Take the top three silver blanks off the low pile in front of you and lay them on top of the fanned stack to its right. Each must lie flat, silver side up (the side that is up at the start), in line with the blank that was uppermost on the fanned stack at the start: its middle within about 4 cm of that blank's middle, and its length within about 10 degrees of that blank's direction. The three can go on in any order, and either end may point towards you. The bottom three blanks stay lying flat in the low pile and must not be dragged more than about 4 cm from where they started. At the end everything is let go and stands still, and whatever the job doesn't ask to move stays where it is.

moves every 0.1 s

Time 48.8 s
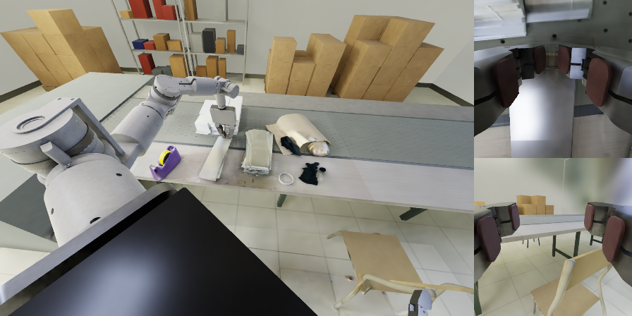C545 R651651252566488574575499434101e513622146 L485686491507597525597499476028e438559396 E542546

hold
hold
hold
hold
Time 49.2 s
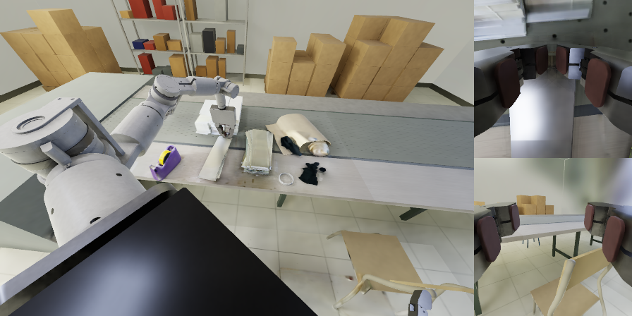C545 R651651252566488574575499434101e513622146 L485686491507597525597499476023e438559396 E542546

hold
hold
hold
hold
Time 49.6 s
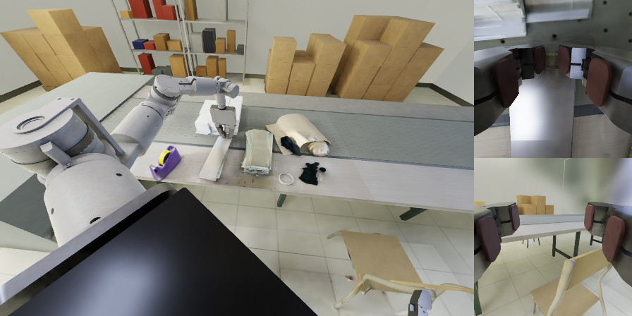C545 R651651252566488574575499434101e513622146 L485686491507597525597499476028e438559396 E542546

hold
hold
hold
hold
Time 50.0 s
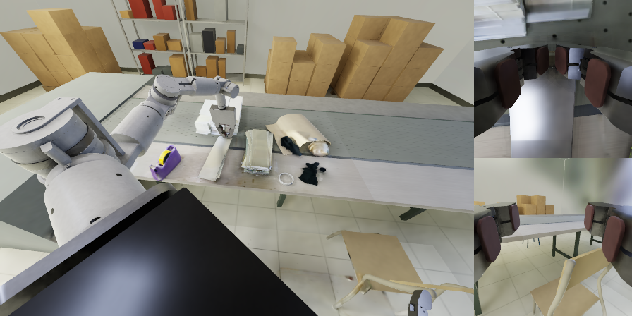C545 R651651252566488574575499434101e513622146 L485686491507597525597499476023e438559396 E542546

hold
hold
hold
hold
B494498500
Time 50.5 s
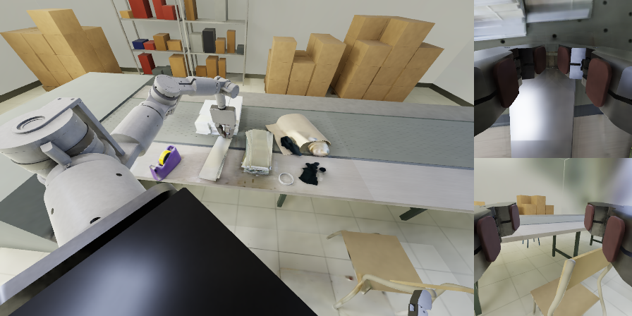C545 R651651252566488574575499434101e513622145 L485686491507597525597499476026e438559395 E542546

B490496500
B486494500
B483492500
B483491500
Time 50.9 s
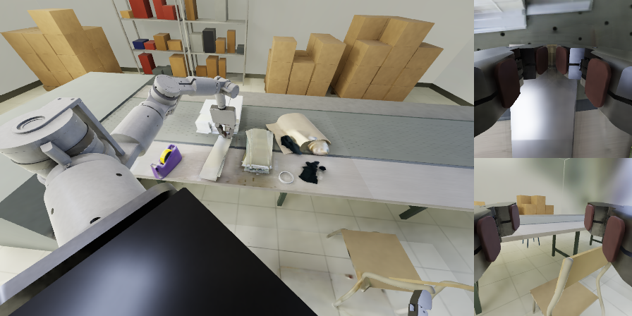C546 R653656249565488575576499435101e516627140 L483691485507597525597499477025e437564389 E542546

B482491500
B483491500
B482492500
B482492500
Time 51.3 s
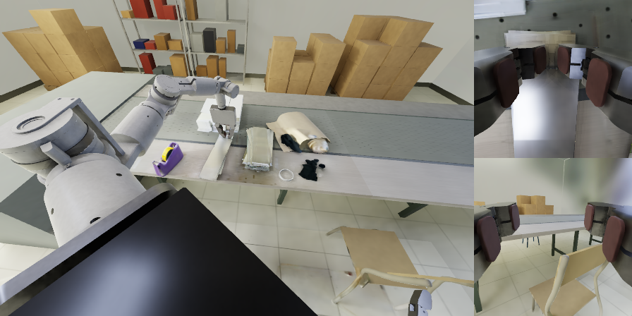C546 R656651252565488575576499434101e519622144 L488687490507597525597499476026e442560394 E542546

B482492500
B483492500
B483491500
B483491500
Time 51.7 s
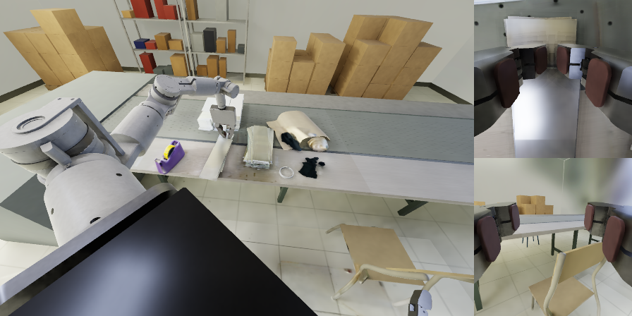C546 R653655251565488575575499434101e516626143 L486690489507597525597499476026e439563393 E542546

B483491500
B482491500
B482492500
B482492500
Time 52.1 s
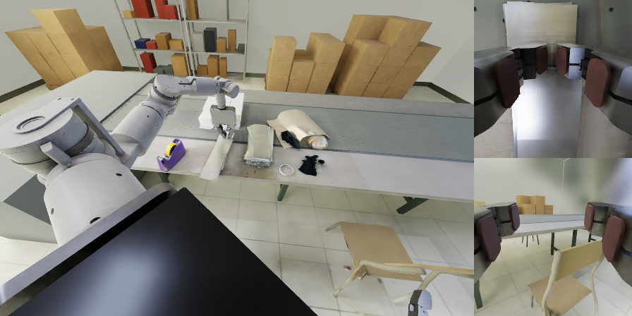C546 R656657246566488574575499434101e518628140 L490692485507597525597499475023e443565390 E542546

B482492500
B483491500
B483491500
B483491500
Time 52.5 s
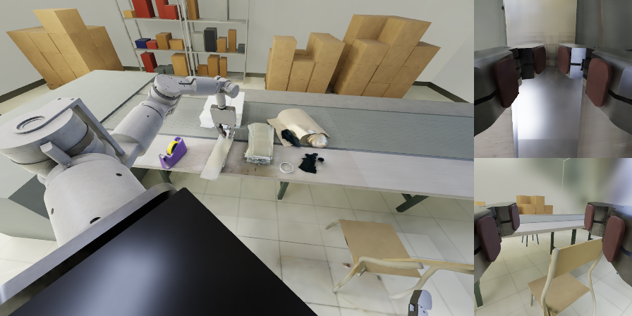C546 R652655249566488574575499434101e514626142 L486691488507596525597499476027e438564392 E542546

B482492500
B482492500
B482492500
B482491500
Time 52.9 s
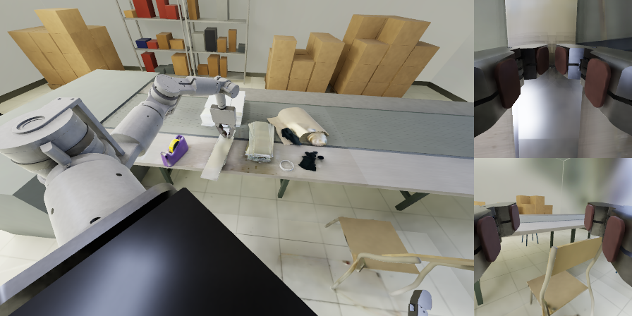C546 R652654248566488574575499434101e513625141 L487689488507596525597499475024e439562392 E542546

B483491500
B483491500
B487494500
B491497500
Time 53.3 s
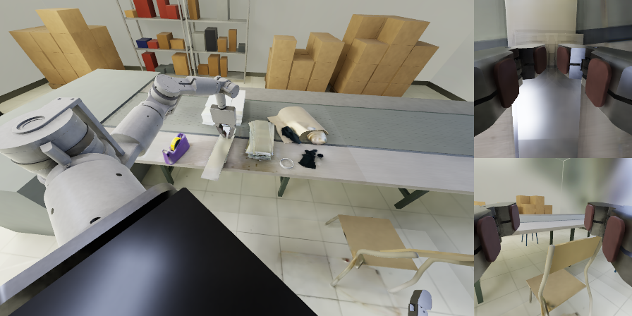C546 R650653249566488574575499433101e512624143 L486688489508596525597499475025e438561393 E542546

B495499500
hold
hold
hold
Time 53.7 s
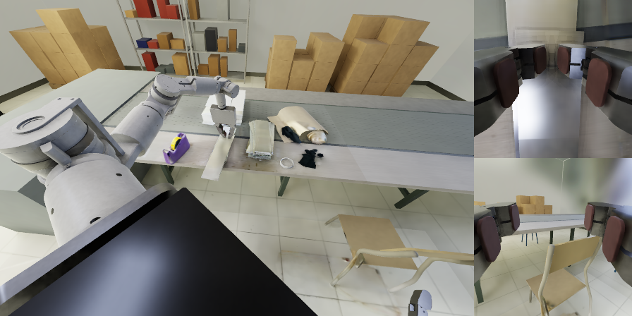C546 R653652253565488575575499434101e515623145 L486688491507596525597499476028e439560395 E542546

hold
hold
hold
hold
